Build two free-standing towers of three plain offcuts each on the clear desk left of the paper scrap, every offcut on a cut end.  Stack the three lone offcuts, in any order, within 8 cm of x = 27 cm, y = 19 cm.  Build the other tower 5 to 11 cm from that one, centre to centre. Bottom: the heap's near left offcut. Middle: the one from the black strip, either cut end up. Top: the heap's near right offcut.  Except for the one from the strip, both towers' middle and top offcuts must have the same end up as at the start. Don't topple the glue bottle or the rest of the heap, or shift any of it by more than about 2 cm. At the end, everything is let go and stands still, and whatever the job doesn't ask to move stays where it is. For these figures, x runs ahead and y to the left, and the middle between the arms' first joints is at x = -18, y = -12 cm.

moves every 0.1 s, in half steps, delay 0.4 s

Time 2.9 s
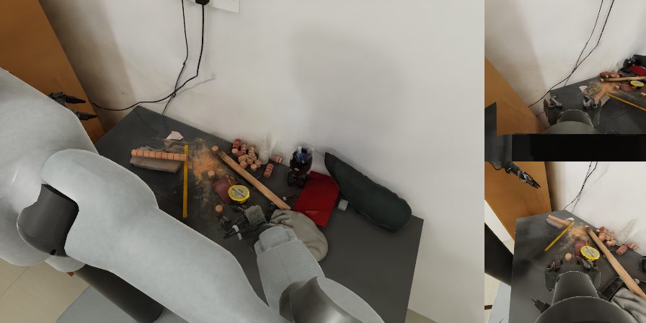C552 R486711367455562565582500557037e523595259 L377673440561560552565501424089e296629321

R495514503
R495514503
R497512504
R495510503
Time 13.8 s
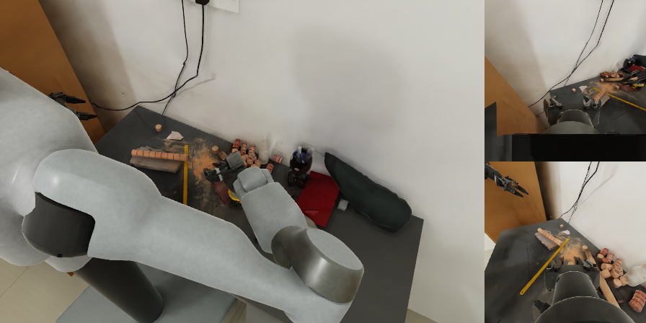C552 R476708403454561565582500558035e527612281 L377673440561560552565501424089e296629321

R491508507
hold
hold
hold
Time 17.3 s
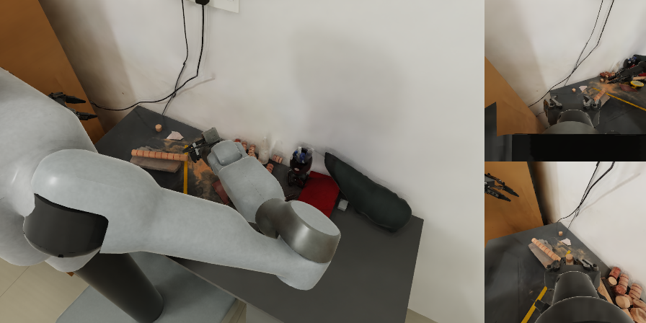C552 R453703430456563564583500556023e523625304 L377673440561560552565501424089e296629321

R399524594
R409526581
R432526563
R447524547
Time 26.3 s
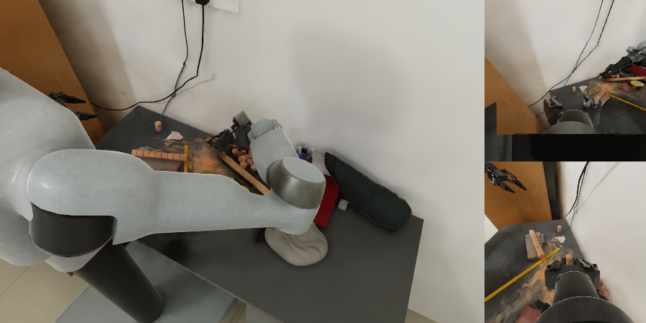C552 R468707442442563551566500575022e523621323 L377673440561560552565501424089e296629321

R354502559501516504500
R365512551499512504500
R378518544499508504500
R412522535
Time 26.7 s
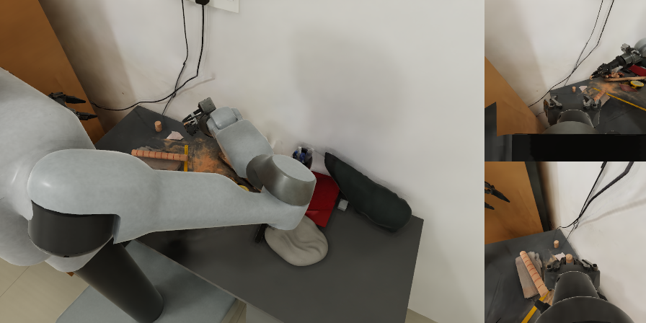C552 R444702454452562562578498563022e517626329 L377673440561560552565501424089e296629321

R429524526
R467514515
R485504504e494494513
Re503492507
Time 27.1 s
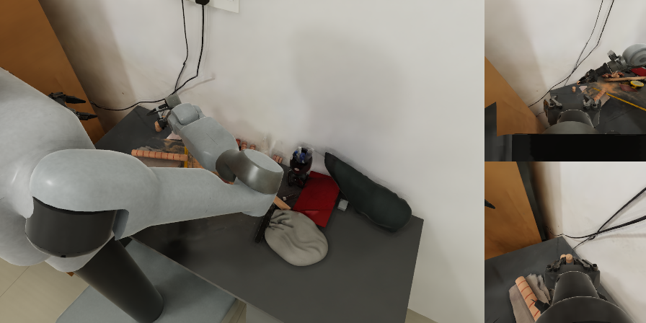C552 R422705463455562565582499557022e506635339 L377673440561560552565501424089e296629321

hold
R502498502
hold
hold
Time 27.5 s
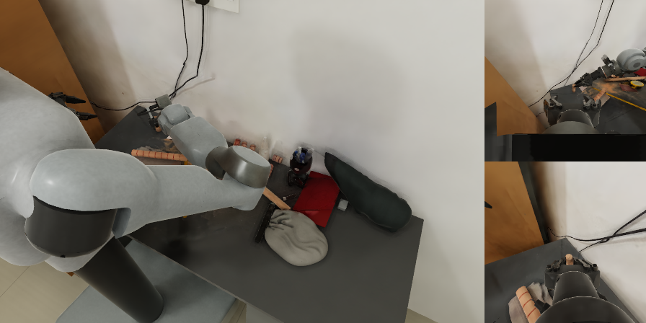C552 R417708465455562564582500557022e501637343 L377673440561560552565501424089e296629321

hold
R502504500
R504510501
R502510498
R500508498
R498508498
R498508498
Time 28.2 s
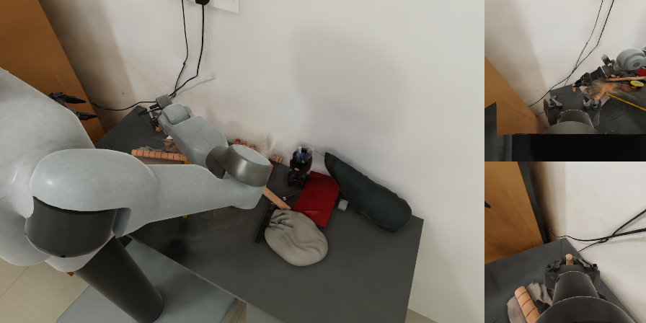C552 R418708466455561565582500557022e501637344 L377673440561560552565501424089e296629321

R497508495
R494508497
R496508497e501492506
R496506497e503492507
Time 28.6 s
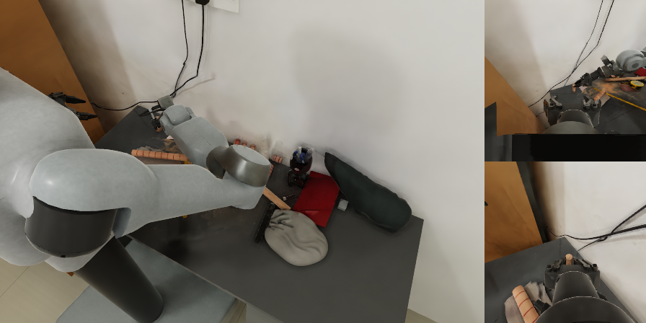C552 R419709466455562565582500557022e501637344 L377673440561560552565501424089e296629321

R500504498
R500504498
R500504498
hold
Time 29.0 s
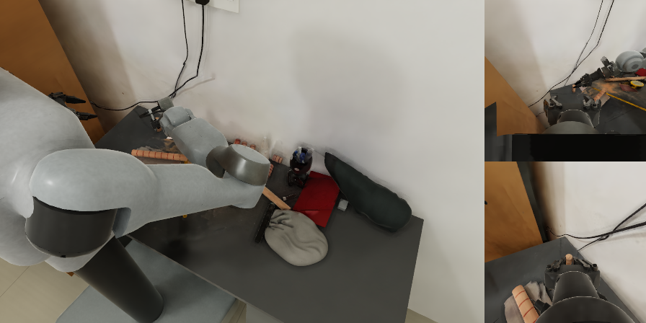C552 R418710466455561565582500557022e501636344 L377673440561560552565501424089e296629321

R500500500
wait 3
R500500500500500500514
R500500500500500500514
R500500500500500500511
hold
hold
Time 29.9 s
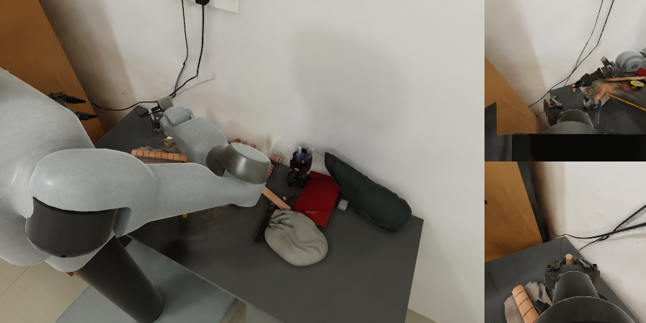C552 R418710466455562565582500557025e501636345 L377673440561560552565501424089e296629321

hold
hold
R508480487
R518462474
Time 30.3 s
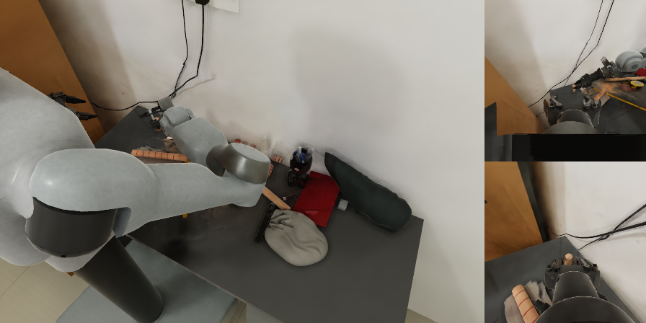C552 R418710466455562565582500557035e503635344 L377673440561560552565501424089e296629321

R537454467500500500493
R550456465500500500493
R579474459497500495495
R600488456493500493500
R622498454491502493500e562436453
R629500450489500490500e560430452
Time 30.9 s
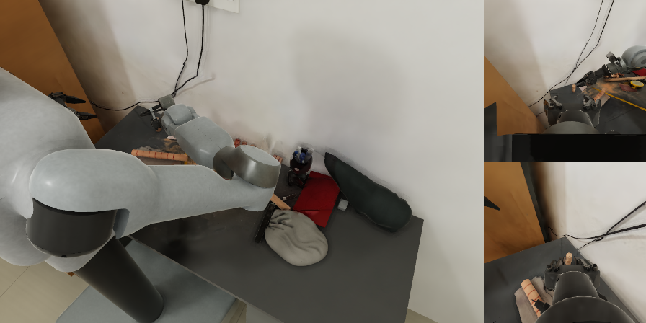C552 R424703459455562564582500558030e509631338 L377673440561560552565501424089e296629321

R635502449490500488500
R635500451491502491500
R633504447489500490500
R633504447489500490500e533440452
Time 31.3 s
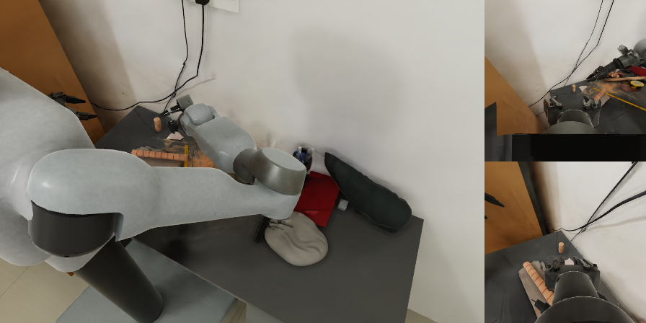C552 R444702449457568559581501559029e520622329 L377673440561560552565501424089e296629321

R637502452490502488500
R637502450490502488500
R624504456493502493500
R613510460
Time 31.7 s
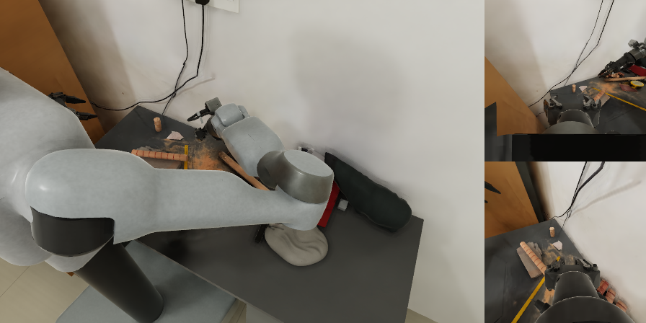C552 R468702439460575553580500560029e527612319 L377673440561560552565501424089e296629321

R581524474
R555534486
R514538500
R495544509
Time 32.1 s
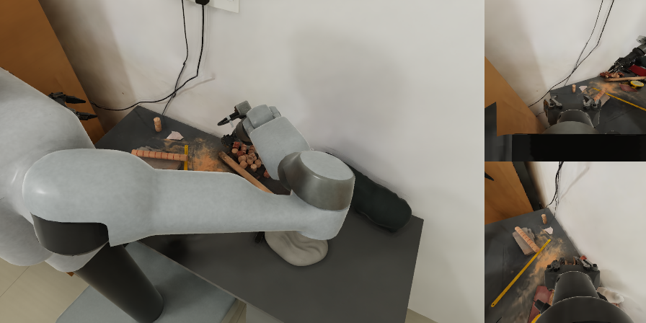C552 R492703430463579549580500560029e531605312 L377673440561560552565501424089e296629321

R487528508
R492512501
hold
hold
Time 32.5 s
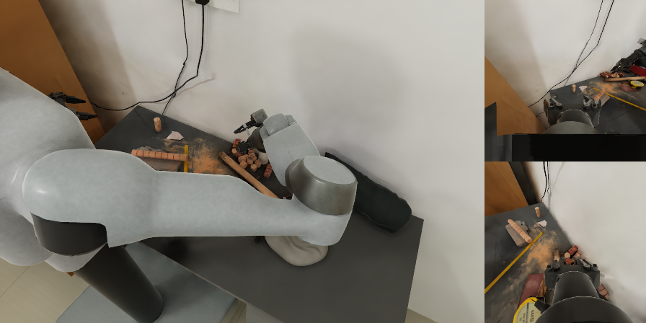C552 R498709430465579550581499558029e531605310 L377673440561560552565501424089e296629321

R498506502
R495510503
R493510503
R493510503
R493512505
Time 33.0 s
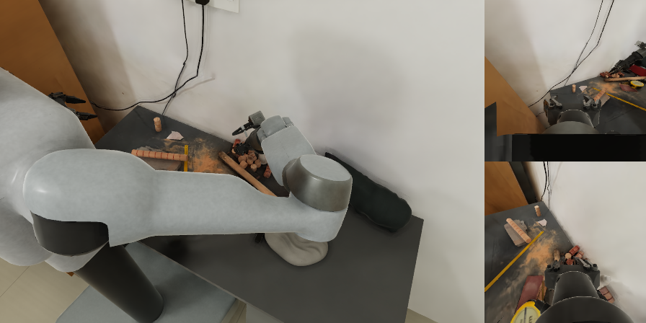C552 R497711430465579550581500559029e531607312 L377673440561560552565501424089e296629321

R493512505
R493512503
R493512503
R493512503
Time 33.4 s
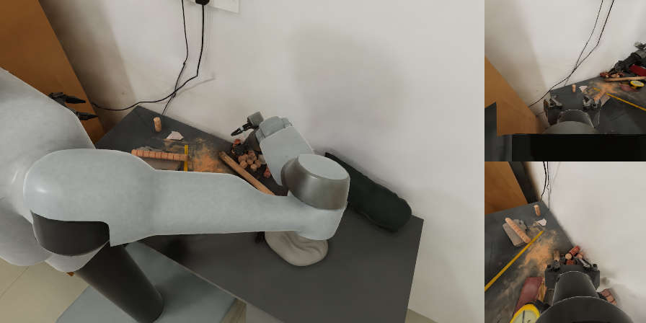C552 R496713431465579550581500559029e530608314 L377673440561560552565501424089e296629321

R493512505
R495512505
R495510503
R496508501
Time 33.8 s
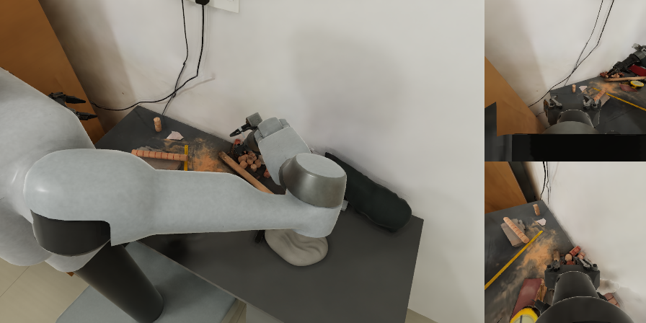C552 R495714432465579550581500559029e529609315 L377673440561560552565501424089e296629321

R496508501
R496506501
R498504500
hold
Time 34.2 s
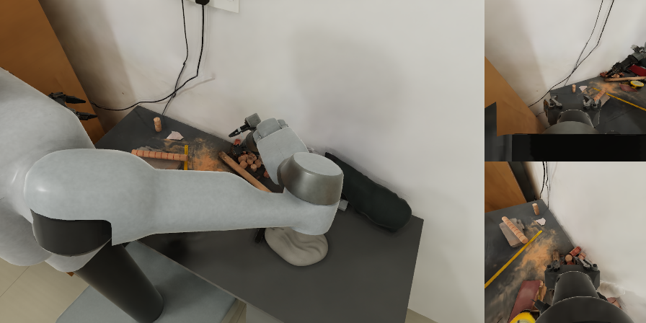C552 R494716433465579550581500559029e529610317 L377673440561560552565501424089e296629321

hold
hold
R498502498500500500487
R498502498500500500487
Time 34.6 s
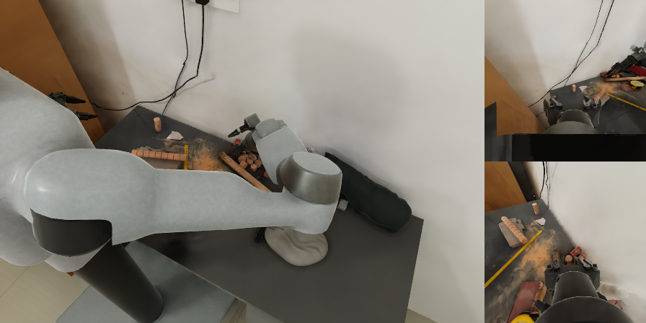C552 R494716433465579550581500559029e529610317 L377673440561560552565501424089e296629321

R498500500500500500491
R498500500500500500494
R500500500500500500494
R500500500500500500494
R500500500500500500504
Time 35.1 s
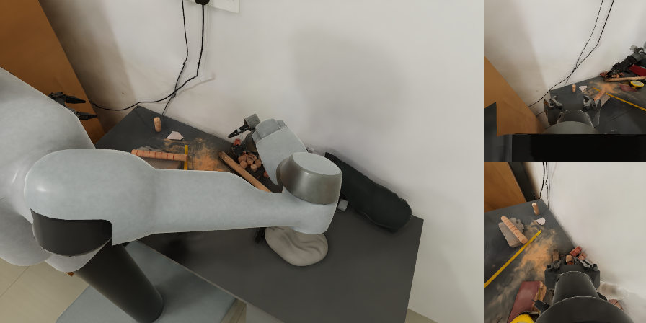C552 R494717433465579550581500559022e529610317 L377673440561560552565501424089e296629321

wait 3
R500476500
R500452500
R487436508
R472436514
R430450520502498500500
R401462526
R368470529502494502500
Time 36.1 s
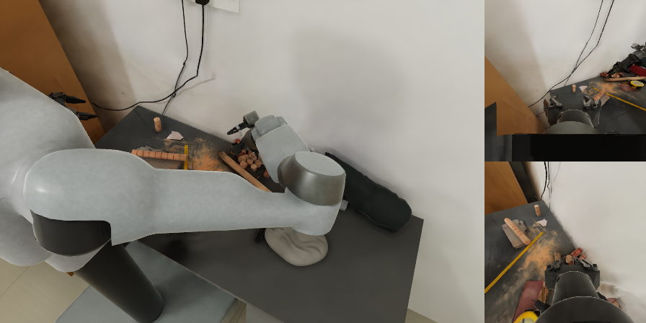C552 R493710433465580549581500558022e529608316 L377673440561560552565501424089e296629321

R358474529502494502500
R352486528e475510573
R348496528e467508584
R354512527500494500500
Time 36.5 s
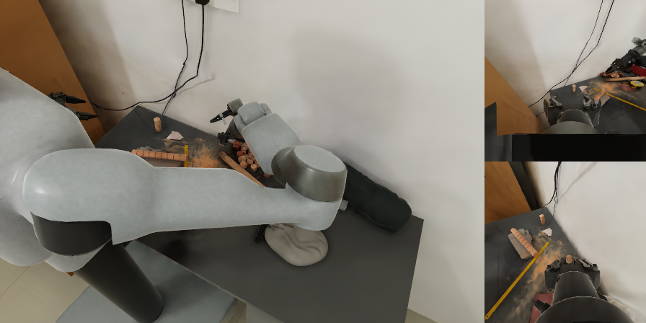C552 R477703437465580549581499559022e529607320 L377673440561560552565501424089e296629321

R354518527500494502500
R355524525
R354524527500496502500e433518593
R371528523e434504589
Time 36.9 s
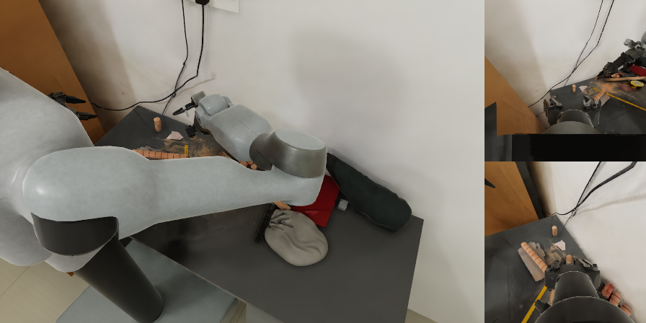C552 R449702443465579550580498560022e522611334 L377673440561560552565501424089e296629321

R392534520500494498500
R423534517
R436532509
R467518505e476498525
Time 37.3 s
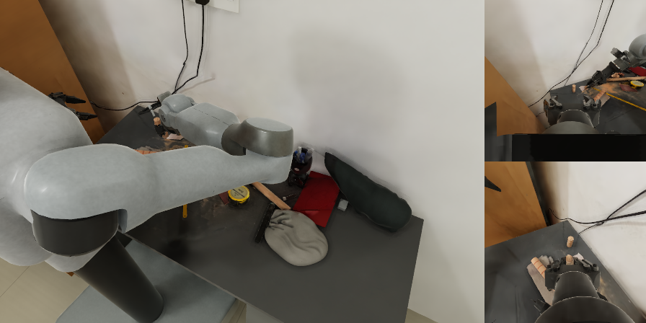C552 R423708448463579549579500561022e511617349 L377673440561560552565501424089e296629321

R488506502e491488517
R503498505
R505498505
hold
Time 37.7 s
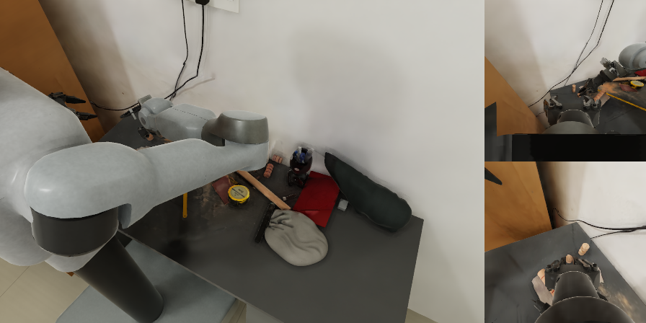C552 R410714450462579548579500562022e503620357 L377673440561560552565501424089e296629321

hold
hold
R500504500
R500510500
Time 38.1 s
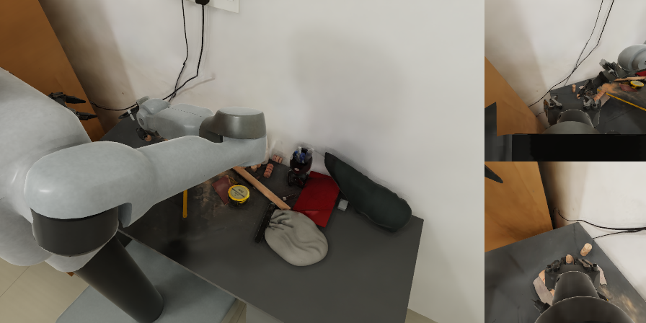C552 R411714450463579548579499562022e502619358 L377673440561560552565501424089e296629321

R500512500
R498512498e497490510
R498510498e496486512
R502508500
